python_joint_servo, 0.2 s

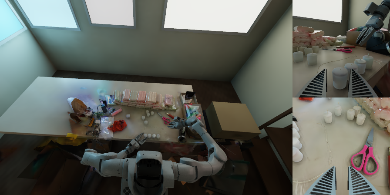R joints -25 -70 -37 -99 29 -28 54, 516 -232 71, 23 55 -80, 92 -38 0, 28. L joints 24 58 105 -93 -31 -49 30, 392 37 37, 74 -66 -14, -67 -74 1, 53. Camera -114 29 1327, 63 1 -78, 6 -100 3
right.servo_j([-0.439, -1.227, -0.651, -1.723, 0.506, -0.488, 0.949])
right.gripper.move(0.028)
left.servo_j([0.424, 1.012, 1.833, -1.617, -0.538, -0.864, 0.522])
left.gripper.move(0.053)

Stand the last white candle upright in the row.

right.gripper.move(0.030)
left.servo_j([0.414, 1.064, 1.842, -1.699, -0.538, -0.835, 0.536])
left.gripper.move(0.054)
